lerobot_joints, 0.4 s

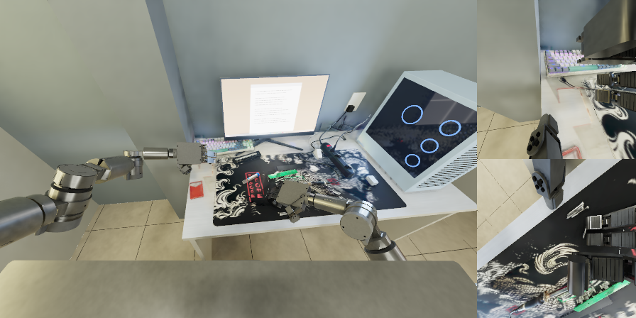R joints -101 92 -122 123 16 -57 136, 383 -217 30, -10 -27 -96, -90 -38 21, 58, tips -60 -58 142, -73 -122 139, -51 -145 140, -6 -90 64. L joints -139 -87 -157 2 -21 -75 -12, 613 196 75, 38 22 -90, 57 -82 4, 89, tips -60 65 141, -78 163 130, -56 190 129, -11 105 32. Torso joints 28. Base. Camera 57 -1 686, 69 -1 -72, 0 -100 1
{"right_j1.pos": -101.0, "right_j2.pos": 91.5, "right_j3.pos": -122.5, "right_j4.pos": 122.6, "right_j5.pos": 16.4, "right_j6.pos": -56.5, "right_j7.pos": 136.0, "right_grip.pos": 47, "right_thumb_x.pos": -60.2, "right_thumb_y.pos": -57.8, "right_thumb_z.pos": 142.3, "right_index_x.pos": -72.7, "right_index_y.pos": -122.0, "right_index_z.pos": 139.5, "right_middle_x.pos": -51.2, "right_middle_y.pos": -145.0, "right_middle_z.pos": 139.6, "right_ring_x.pos": -5.6, "right_ring_y.pos": -90.0, "right_ring_z.pos": 64.1, "left_j1.pos": -138.9, "left_j2.pos": -86.8, "left_j3.pos": -157.4, "left_j4.pos": 2.3, "left_j5.pos": -21.0, "left_j6.pos": -74.7, "left_j7.pos": -11.9, "left_grip.pos": 69, "left_thumb_x.pos": -60.1, "left_thumb_y.pos": 64.6, "left_thumb_z.pos": 140.6, "left_index_x.pos": -77.9, "left_index_y.pos": 163.1, "left_index_z.pos": 130.3, "left_middle_x.pos": -56.5, "left_middle_y.pos": 189.9, "left_middle_z.pos": 128.9, "left_ring_x.pos": -10.9, "left_ring_y.pos": 104.6, "left_ring_z.pos": 32.5, "t1.pos": 27.8, "forward.pos": 0.0, "left.pos": 0.0, "turn_left.pos": 0.0}

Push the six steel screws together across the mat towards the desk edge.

{"right_j1.pos": -105.4, "right_j2.pos": 97.6, "right_j3.pos": -124.4, "right_j4.pos": 124.7, "right_j5.pos": 5.3, "right_j6.pos": -56.6, "right_j7.pos": 139.0, "right_grip.pos": 49, "right_thumb_x.pos": -60.1, "right_thumb_y.pos": -57.9, "right_thumb_z.pos": 142.2, "right_index_x.pos": -72.8, "right_index_y.pos": -122.3, "right_index_z.pos": 139.7, "right_middle_x.pos": -50.7, "right_middle_y.pos": -144.2, "right_middle_z.pos": 139.3, "right_ring_x.pos": -5.6, "right_ring_y.pos": -89.9, "right_ring_z.pos": 63.8, "left_j1.pos": -138.9, "left_j2.pos": -86.8, "left_j3.pos": -157.4, "left_j4.pos": 2.3, "left_j5.pos": -21.0, "left_j6.pos": -74.7, "left_j7.pos": -11.9, "left_grip.pos": 70, "left_thumb_x.pos": -60.0, "left_thumb_y.pos": 65.1, "left_thumb_z.pos": 140.4, "left_index_x.pos": -77.8, "left_index_y.pos": 162.9, "left_index_z.pos": 130.3, "left_middle_x.pos": -56.5, "left_middle_y.pos": 189.9, "left_middle_z.pos": 128.9, "left_ring_x.pos": -11.0, "left_ring_y.pos": 104.6, "left_ring_z.pos": 32.3, "t1.pos": 27.8, "forward.pos": -0.1, "left.pos": 0.0, "turn_left.pos": 0.0}
